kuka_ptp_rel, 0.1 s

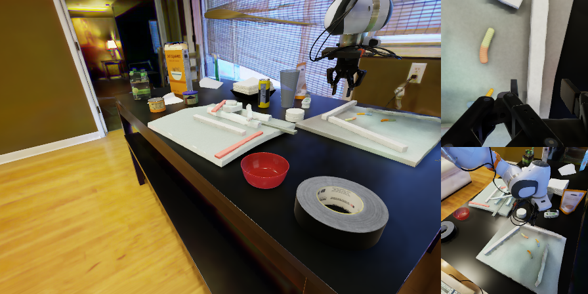R joints -22 45 -17 -91 17 135 44, 567 -416 106, 1 -1 -100, 100 2 1, 52. Camera 180 503 337, 71 -53 -46, -62 -78 -6

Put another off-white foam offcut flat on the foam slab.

PTP_REL {A1 -0.06, A2 0.10, A3 0.01, A4 0.09, A5 0.02, A6 0.01, A7 -0.05}
